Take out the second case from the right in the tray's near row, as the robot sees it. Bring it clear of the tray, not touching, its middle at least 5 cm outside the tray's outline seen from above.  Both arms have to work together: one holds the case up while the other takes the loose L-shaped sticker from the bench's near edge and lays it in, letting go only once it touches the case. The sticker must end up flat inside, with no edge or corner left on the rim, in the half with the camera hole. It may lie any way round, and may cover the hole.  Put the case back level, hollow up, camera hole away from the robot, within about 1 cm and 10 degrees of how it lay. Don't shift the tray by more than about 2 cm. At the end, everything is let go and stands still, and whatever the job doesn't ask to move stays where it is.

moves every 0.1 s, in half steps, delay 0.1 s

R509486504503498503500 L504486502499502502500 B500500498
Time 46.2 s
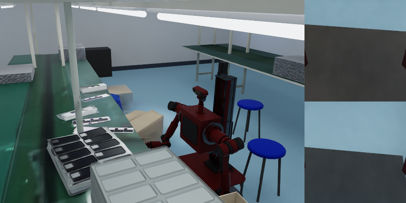C520 R414864771434569471460500592092e534823828 L507871584432567470460500591092e632825632 E500515

R512468507503498508500 L511470500498504504500
R526446515507494514495 L520444504499508508500
R538426522512492518495 L526422504498512510500
R544418525513492521494 L531412504495514511500
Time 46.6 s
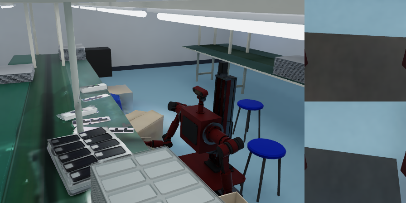C520 R420853774429565472457492590088e539823832 L509859585426562474465498594092e639824628 E500515

R544412525512490522495 L532406507497514512500
R542410524514490523494 L533406509497516512500
R538410522514490523495 L531406509495516511500
R535410521512490522494 L532406507495514511500
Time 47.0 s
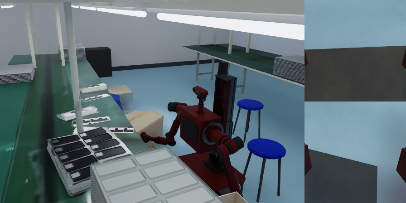C520 R429835779421555472453476585080e547823841 L515838587417553481477498597092e650820618 E500515

R533412520513492521495 L532406507497514512500
R531412519515492521494 L530404506497516514500
R528412516512490522495 L526406504497516514500
R527410518512490522494 L519402497497514512500
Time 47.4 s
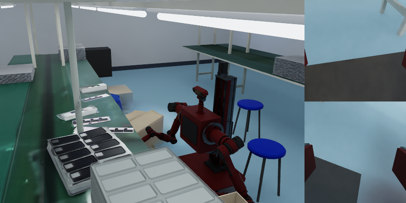C520 R437816782415545472453460579071e550822849 L521817589411544490488499599092e660813605 E500515

R525410517514490523495 L512400492498514510500
R521410513514490523494 L508398490499514513500
R519410512512490522495 L507400488499512513500
R517408511514490523495 L507398488499514513500
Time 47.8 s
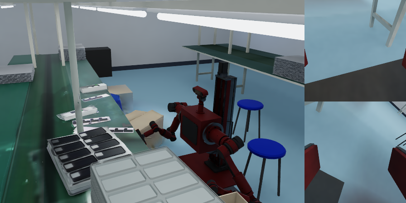C520 R442798786411534469455445571063e547819858 L523795587406535499498499600092e665800588 E500515

R515408511514492523500 L505398489499514513500
R511406509512492522494 L505400489500514511500
R508408508512490522495 L505402489500514511500e522398425
R506408507514490523494 L507398488500512511500
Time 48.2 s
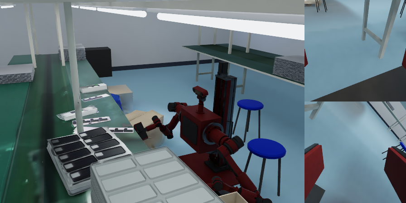C520 R445779788409523466460432561056e539815864 L524773585404525509509499600092e669782573 E500515

R504410506514490523495 L507402488500512511500
R502406505512490522494 L507402483500510506500
R500406504512490522495 L509404478501506498500
R498408504514490523494 L511410474500502489500
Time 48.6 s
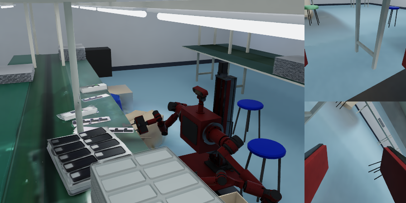C520 R446760789409512461467421551048e526808870 L526750582403519517517500599092e671762562 E500515

R498406504514492525495e436464515 L514410467498498484500
R498408504512492524494e439464512 L516404466498496484500
R499408502512490522495 L515406463500496483500
R498406504514490523494 L515406463500496483500
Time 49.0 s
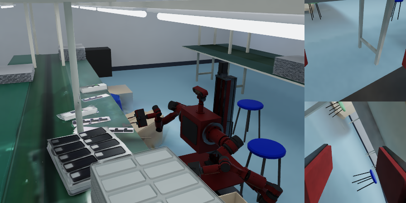C520 R446742790410501456478411541040e514799875 L528732573406532513514499599092e665747555 E500515

R498408504514490523495 L515406467499496482500
R498408504512490522495 L515402469496496483500
R500408504512492522500 L514402471496496483500
R501414503511492522500 L499408493498494484500
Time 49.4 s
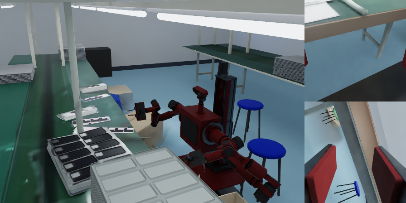C520 R445723791414493449490405530032e502788880 L531712565410543510510499599092e657728550 E500515

R501418503511492520500 L484414513498490484500
R484416498513492521500 L467422534499486482500
R467408491512490522500 L455426546499484482500
R451406482512490522500 L450428553499484482500
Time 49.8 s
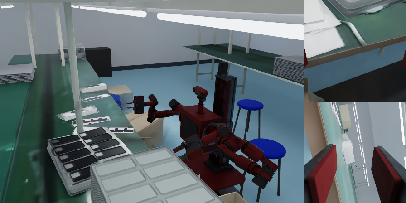C520 R441706790420485442503402520032e493778880 L525695570416554501500498600092e649699553 E500515

R442406478512490522500 L449428555499482482500
R438406477506492517500 L451430558499482482500
R440408478504496512500 L451432556499482482500
R443410477501498507500e421458412 L452434554499482482500
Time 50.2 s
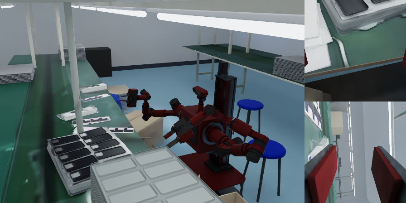C520 R428687785425480437515402513032e480770871 L514680581424564490485498599092e636669565 E500515

R446412480e426458401 L455438553500484485500
R462436482 L466454540498488488500
R477454488 L480472528499492491500
R491476496 L491490516
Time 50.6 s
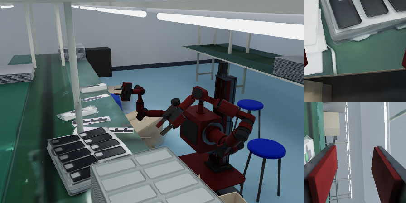C520 R418675782425480437515402513032e469763857 L506669588430570483476500597092e626653580 E500515

R501490498e492500477 L500500506
R503496499e497502486 L502502505
R503494499 L503502503
R502496501 L503500503
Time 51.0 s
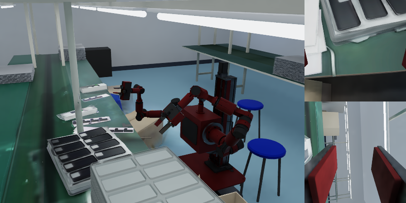C520 R418673782425479437515402514032e468763854 L506668588430570483475500597092e624651582 E500515

R502496501 L503500503
L501502503
Re501496509
Re509486536
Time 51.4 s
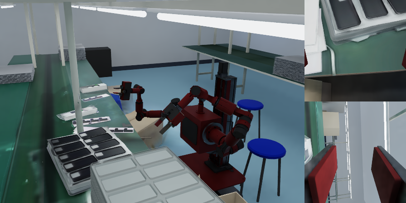C520 R418674781425480437515402514032e468762855 L506668588431570483475500597092e624651582 E500515

Re519478555
Re521472558
Re526468563
R499504502e531466571
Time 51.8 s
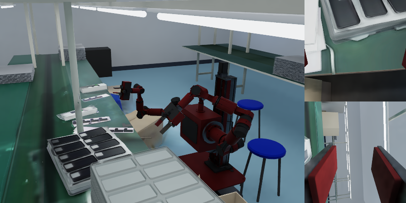C520 R418672781425479437516402514032e471758863 L506668589431571483475500597092e625648581 E500515

R499506502e533464572
R499510502e538462572 L500506500
R499512502e540460572 L500508500
R500512500e541458569 L500508500
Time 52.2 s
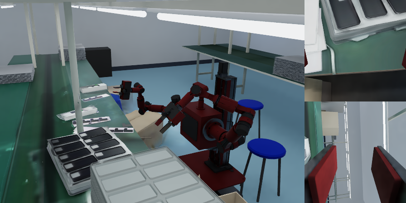C520 R418672781425479437516402514032e476751873 L506667589431571483475500597092e626644578 E500515

R500514500e542456567 L500510500
R500514500e541454562 L500508500
R501518503e542454561 L501512503
R502516501e542452556 L501514503
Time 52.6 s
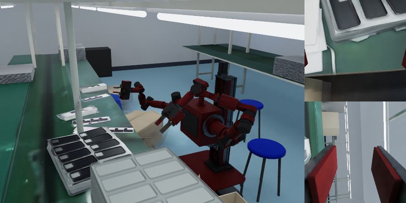C520 R418671781425479437515402514032e482743882 L506667589431571483475500597092e626639576 E500515

R500518500e543450554 L500514500
R502516501e542446550 L502512501
R502518501e542446550 L501516503
R502516501e540446545 L501514503
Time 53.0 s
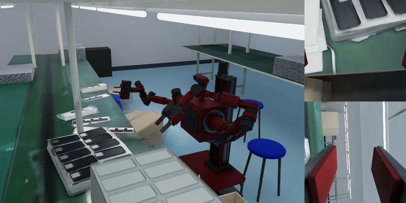C520 R417671781425479437515402514032e487733889 L506666589431571482475500597092e627633573 E500515

R504518502e539446542 L501518503
R502520501e538446539 L501516503
R503522499e536446534 L501520503
R504520500e535446531 L501518503
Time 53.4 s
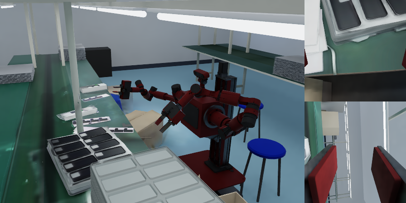C520 R417671781425479437515402514032e492722895 L506666589431571482475500597092e627626569 E500515

R504522500e531446530 L501518503
R504522500e530446527 L500518504
R504520500e527448524 L502520505
R504522500e524448521 L503520503
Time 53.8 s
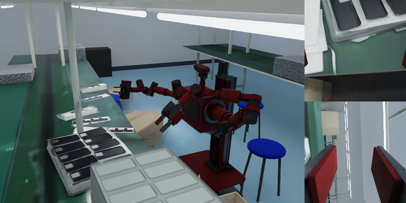C520 R417671782425479438515402514032e496712898 L506666589431571482475500597092e626620566 E500515

R505520498e521448517 L501518503
R505520498e520450515 L500518504
R504522500e518450514 L500520504
R504520500e516450513 L503520503
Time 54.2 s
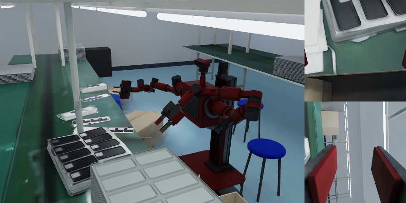C520 R417671782425479438515402514032e499702900 L506666588431571482475500597092e625614563 E500515

R505520498e513450510 L503520503
R505520498e510452508 L500520504
R505518498e508452506 L500520504
R505518498e507452505 L502518505
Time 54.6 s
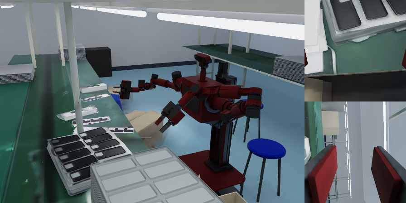C520 R417671782425479437515402514032e500693902 L506666588431571482475500597092e623609560 E500515

R504518500e505452504 L503516503
R505518498e504452502 L501518503
R505518498e500452500 L501520503
R505516498e499452497 L500520504
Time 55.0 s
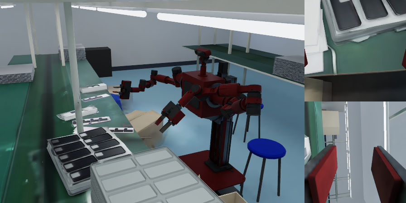C520 R417671782425479438515402514032e501684902 L506666588432571482475500597092e621604557 E500515

R505516498e499458497 L502518505
R505516498 L503518503
R506516496 L501520503
R504522500 L501522503
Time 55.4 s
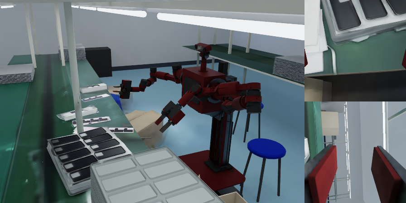C520 R418671782425479437516402514032e501678902 L506667589432571482475500597092e619602555 E500515

R503518499 L501516503
R501512498 L500512500
R500506500 L500508500
R502504501
